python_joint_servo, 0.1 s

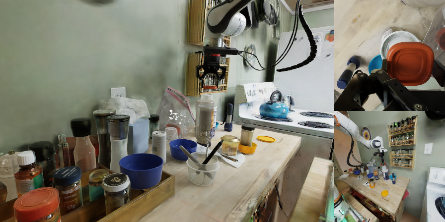R joints -7 3 1 -117 1 123 38, 565 -58 254, 3 0 -100, 71 70 2, 66. Camera 89 734 308, 68 -71 -19, -72 -69 2
arm.servo_j([-0.128, 0.050, 0.021, -2.046, 0.009, 2.140, 0.667])
arm.gripper.move(0.066)

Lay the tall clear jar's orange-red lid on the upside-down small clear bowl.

arm.servo_j([-0.132, 0.107, 0.018, -1.965, 0.005, 2.084, 0.636])
arm.gripper.move(0.048)
